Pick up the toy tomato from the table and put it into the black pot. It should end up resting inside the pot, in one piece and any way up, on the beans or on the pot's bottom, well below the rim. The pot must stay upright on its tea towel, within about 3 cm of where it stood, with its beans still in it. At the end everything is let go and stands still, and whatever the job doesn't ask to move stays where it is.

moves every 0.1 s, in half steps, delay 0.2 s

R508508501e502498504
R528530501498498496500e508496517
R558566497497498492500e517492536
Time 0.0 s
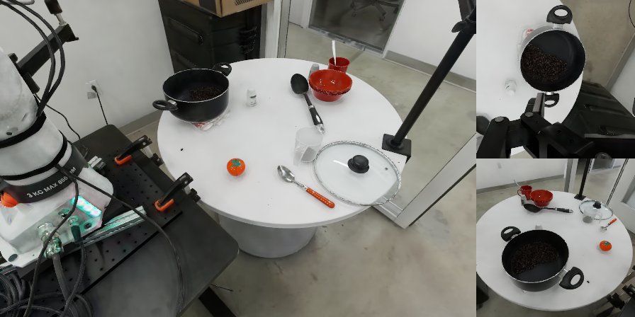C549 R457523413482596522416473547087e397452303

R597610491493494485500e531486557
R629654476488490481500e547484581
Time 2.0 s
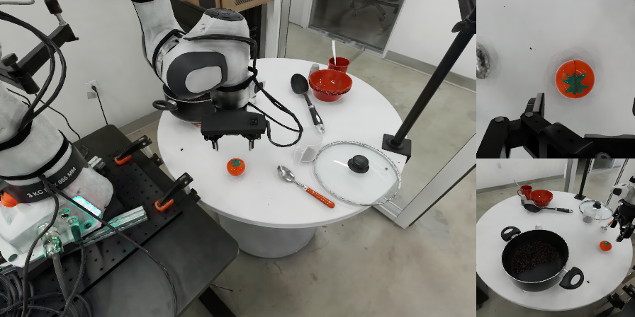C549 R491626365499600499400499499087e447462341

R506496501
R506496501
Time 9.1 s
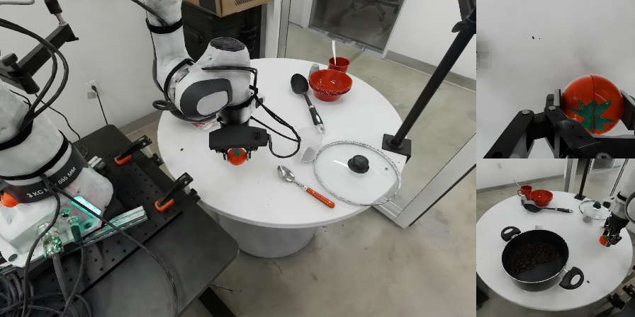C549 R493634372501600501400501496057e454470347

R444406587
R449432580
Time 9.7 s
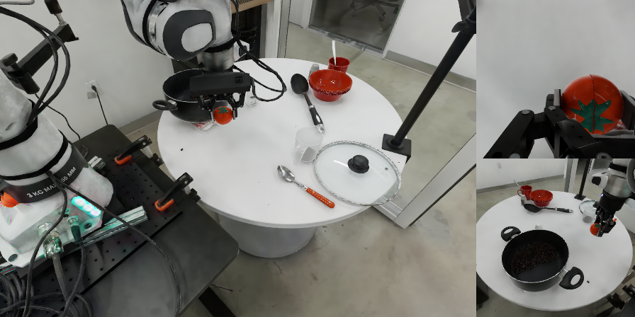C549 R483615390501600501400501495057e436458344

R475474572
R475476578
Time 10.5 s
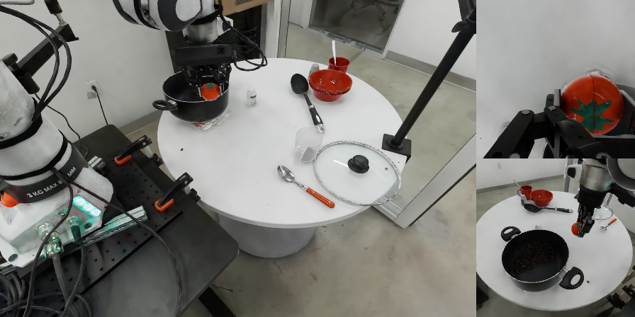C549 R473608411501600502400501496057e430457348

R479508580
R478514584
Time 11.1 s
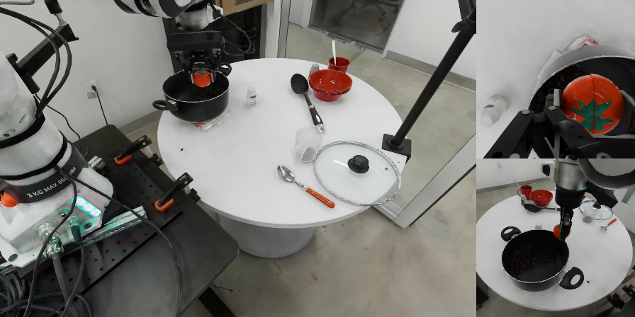C549 R466607427500600502400500496057e429459353

R490526569
R492526562
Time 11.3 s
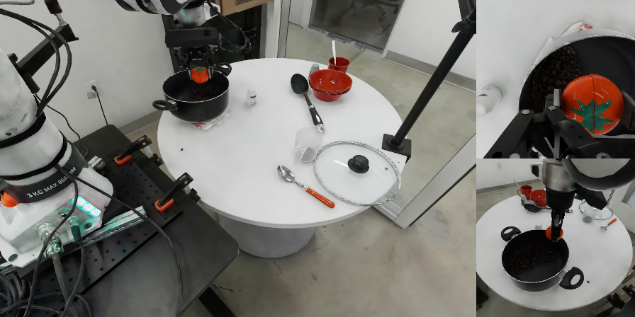C549 R463607433500600502400500496057e430461356

R495526556
R498524548
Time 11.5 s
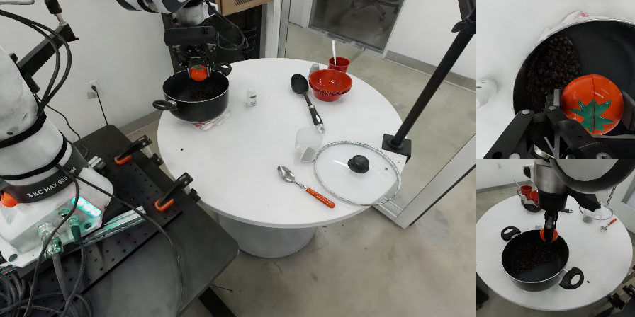C549 R461608438499600502400499496057e430463359

R500520540
R503518534
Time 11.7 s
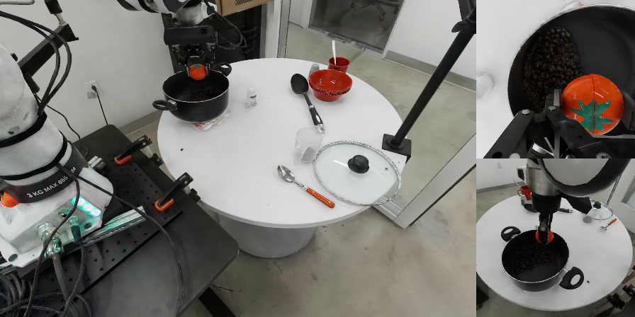C549 R460609440499600502400499497057e430464361

R503518530
R504518526
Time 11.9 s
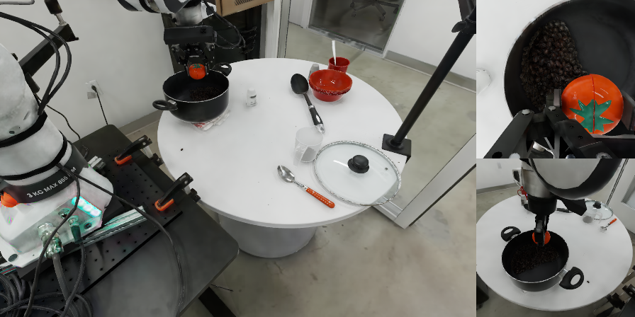C549 R460610443499600502400499497057e431465363

R504520526
R502520526
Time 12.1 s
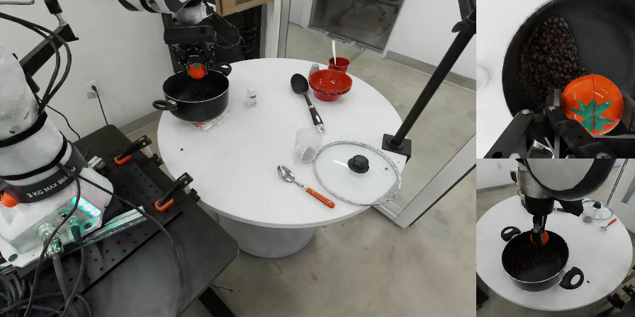C549 R459610444499600502400499497057e431466364

R504518522
R507516517
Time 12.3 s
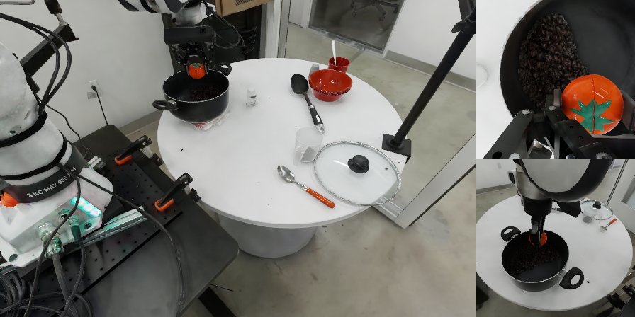C549 R459611445499600502400499497057e431466364

R509514513
R509512511
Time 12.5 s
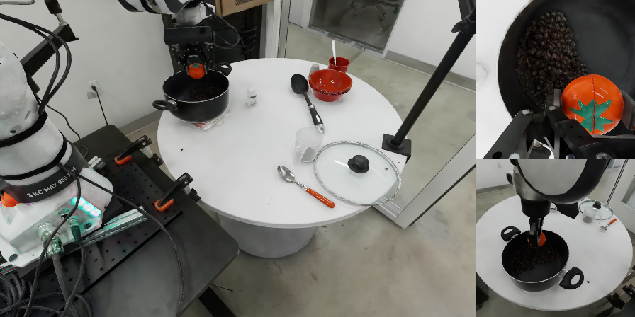C549 R458611446499600502400499497057e431467365

R509510509
R509510509
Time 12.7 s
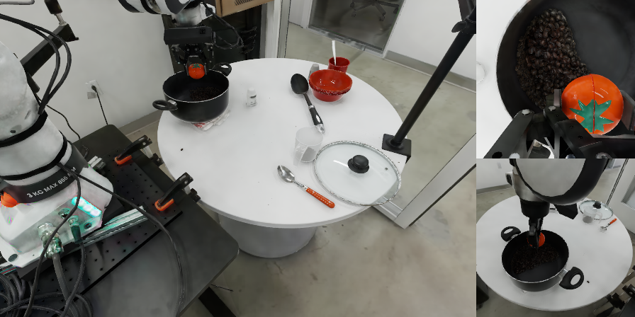C549 R458612446499600502400499497057e431467365

R507508509
R505508507
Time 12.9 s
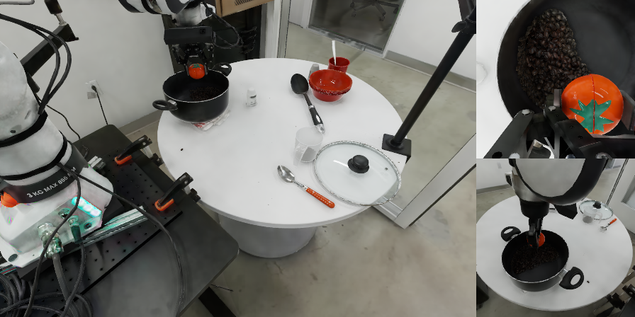C549 R459612446500600501400500497057e431467366

R506506505
R504502500
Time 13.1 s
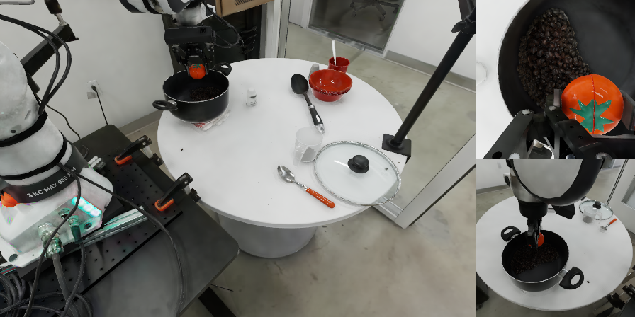C549 R459613447500600500400500497057e432468367

hold
R500496498
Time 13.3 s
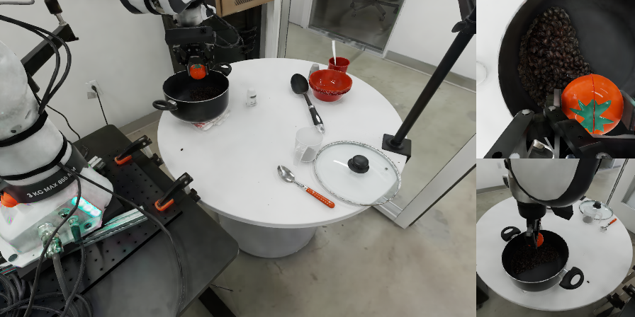C549 R459613448500600500400500497057e432469367

R500496498
R498496498
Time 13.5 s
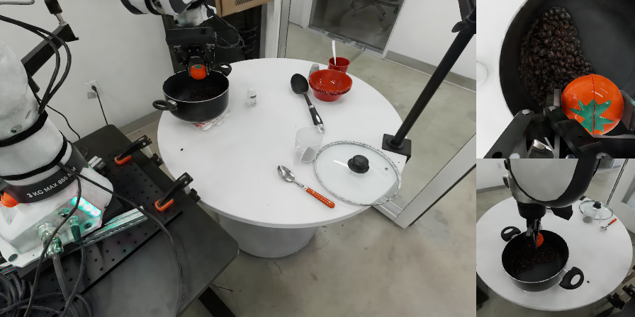C549 R460613448500600500400500497057e432469367

R498496498
R498496498
R500496496
R500496496
R500496496
R498496498
R498496498
R498496498
R498498496
R498498496
R498500496
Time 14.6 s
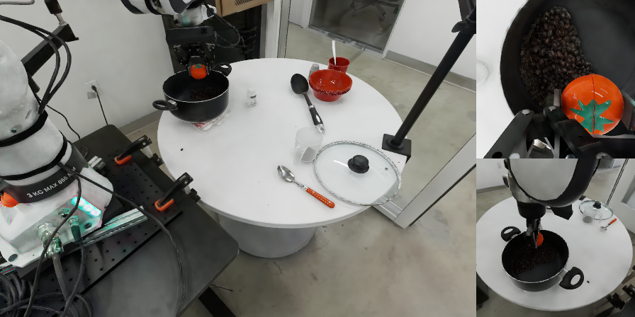C549 R460613448501600500400501497057e432469367

R498500496
R498500496
R498530498500500502490
R498560498
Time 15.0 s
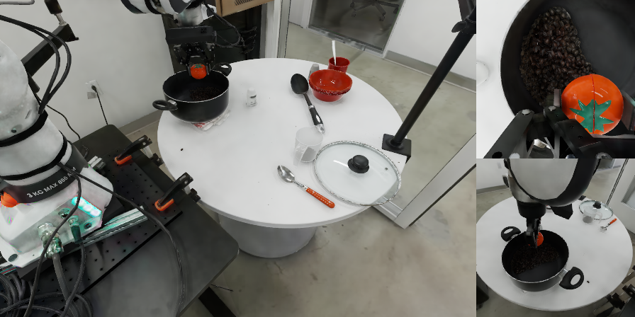C549 R460613448501600499400501497057e432469367

R498588502
R501590508
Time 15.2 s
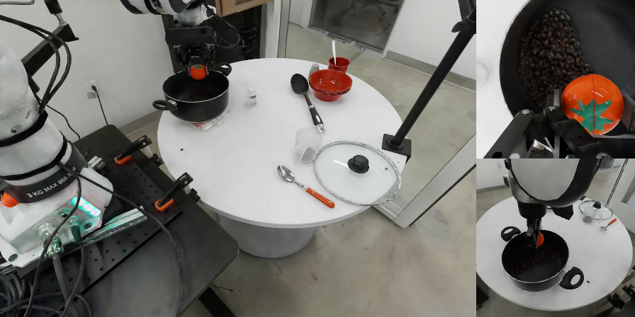C549 R459614447500600499400500497057e432469368

R503602512
R504598518
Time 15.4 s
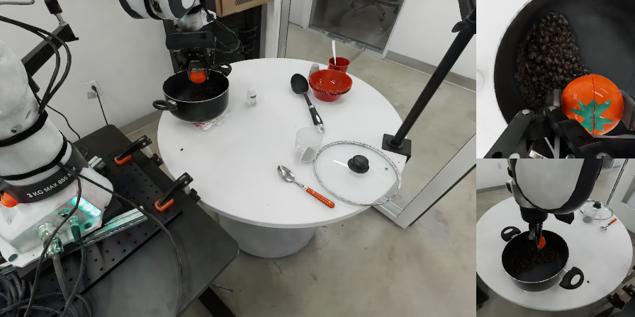C549 R459618445500600498400500497057e433470369

R506592523
R508584527
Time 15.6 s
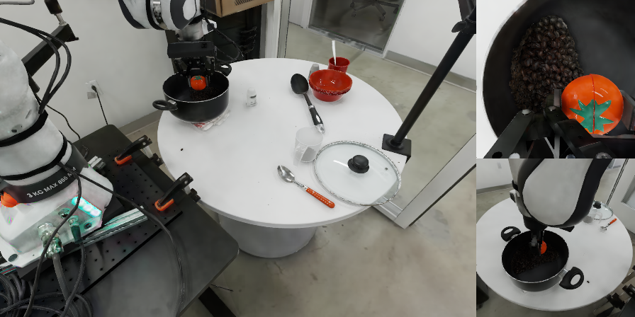C549 R458625444499600498400499497057e434474373

R510574527
R510560527
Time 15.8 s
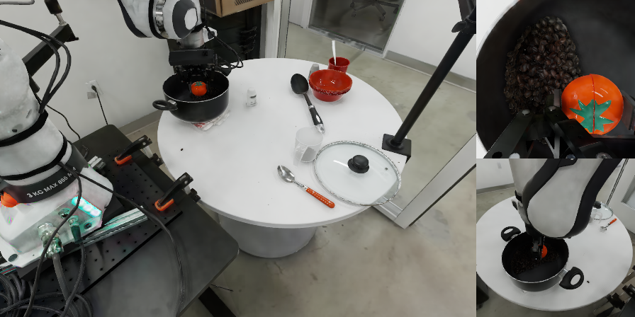C549 R458630444499600498400499497057e435477375

R510550527
R510544525
